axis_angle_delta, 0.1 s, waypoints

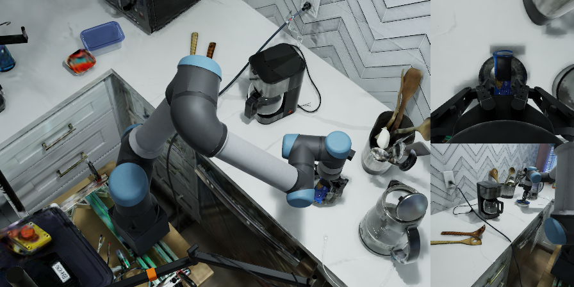R 508 -367 55, 6 2 -100, 23 -97 -1, 65. Camera -310 -706 1645, 36 38 -85, 73 -69 0

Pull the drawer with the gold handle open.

position: -0.3 0.7 2.9; rotation: -0.54 -0.53 0.65 0.8; gripper: 6.5
